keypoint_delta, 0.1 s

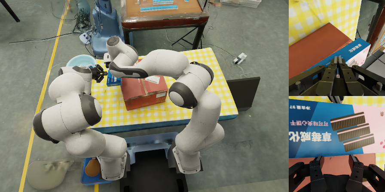R -166 925 696, 1 99 15, -2 -15 99, 51. L -288 938 689, 52 68 51, -3 -59 81, 1. Camera 1192, -1 88 48, 100 1 0

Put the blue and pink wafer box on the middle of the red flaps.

R539495488497502505498494513 L552498495508495498508490505
